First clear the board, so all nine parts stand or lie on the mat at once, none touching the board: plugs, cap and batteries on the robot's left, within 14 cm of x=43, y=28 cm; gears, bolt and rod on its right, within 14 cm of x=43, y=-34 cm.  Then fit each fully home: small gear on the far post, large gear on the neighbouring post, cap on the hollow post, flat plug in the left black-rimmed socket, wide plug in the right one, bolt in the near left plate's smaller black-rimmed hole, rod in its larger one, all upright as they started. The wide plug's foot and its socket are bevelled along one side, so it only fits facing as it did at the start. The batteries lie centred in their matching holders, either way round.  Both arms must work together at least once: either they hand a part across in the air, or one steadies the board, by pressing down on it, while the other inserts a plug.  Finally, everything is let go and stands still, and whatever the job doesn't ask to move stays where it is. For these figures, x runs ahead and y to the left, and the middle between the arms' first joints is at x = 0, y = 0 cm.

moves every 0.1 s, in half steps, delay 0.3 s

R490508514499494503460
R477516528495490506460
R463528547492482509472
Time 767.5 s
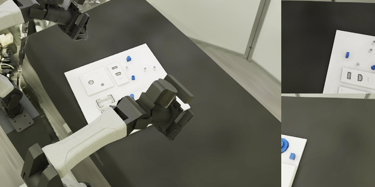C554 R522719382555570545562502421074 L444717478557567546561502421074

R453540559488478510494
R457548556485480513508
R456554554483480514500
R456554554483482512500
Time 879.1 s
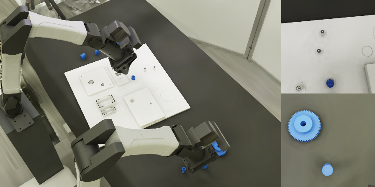C554 R545760364546587518537500407031 L485755463555581520533501406030

L481530481497504509500
L481530481497504509500
L484526484498504507500
L489516491
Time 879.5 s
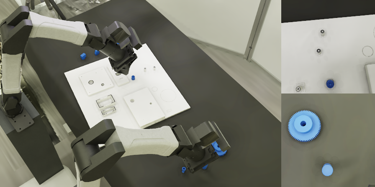C554 R545760364546587518537500407031 L485756463555582520533501406030

L497506497
hold
hold
hold
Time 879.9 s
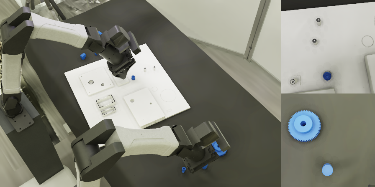C554 R545760364546587518537500407031 L482759461552584518532501405030

L521498508
L540500515
L542496514
L545490515
L545488515
L545494515
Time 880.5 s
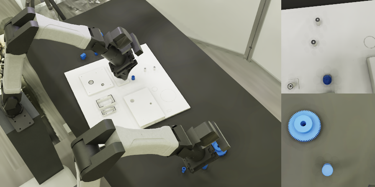C554 R545760364546587518537500407031 L484762461550585517531501405030

L540496513
L533492511
L528488510502500493500
L523488507502500493500
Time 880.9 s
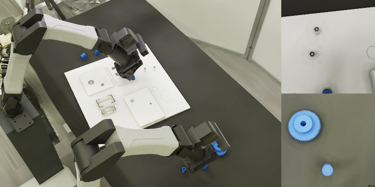C554 R545760364546587518537500407031 L489764463550585517531501405030

L523492507502500493500
L519498507
L516500505
L514496504
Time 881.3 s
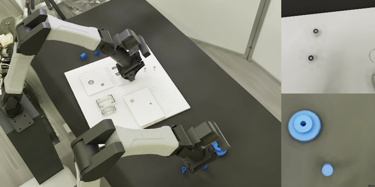C554 R545760364546587518537500407031 L490766464550585517531501405030

L509496503
L508494504
L508494504
L508492504
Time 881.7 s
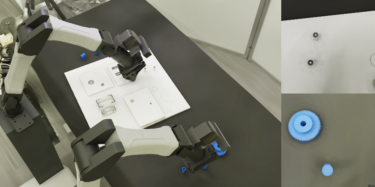C554 R545760364546587518537500407031 L492767464551584518531501405030

L508492504
L508492504
L508492504
L508492504
L508492504
L507492502
L504496501
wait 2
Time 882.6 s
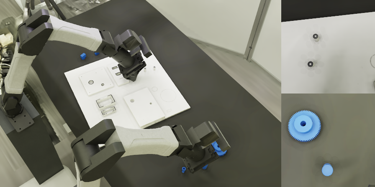C554 R545760364546587518537500407031 L492767464551584518531501405030

hold
L500500500500500500470
L500498500500500500470
L500498500500500500484
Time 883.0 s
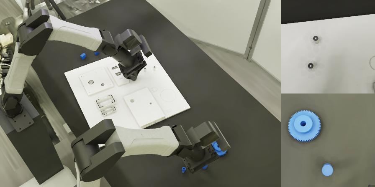C554 R545760364546587518537500407031 L493767464552584518531501405030

L500498500500500500490
L500498500500500500490
L500498500500500500490
L502492499
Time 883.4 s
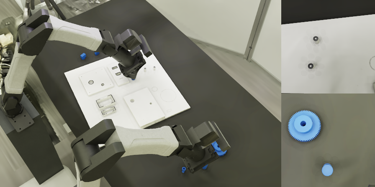C554 R545760364546587518537500407031 L493766464552584518531501405011

L503486501501500496490
L503476501502500493490
L503468501502500493490
L498446501502498493490
L495422504502498493490
L470402526502490493490
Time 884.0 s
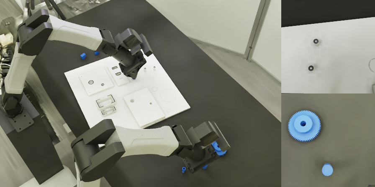C554 R545760364546587518537500407031 L493766465552583518531501405011

L450384549505482488490
L438402563506476486490
L430432570505472488490
L416472558501472496490
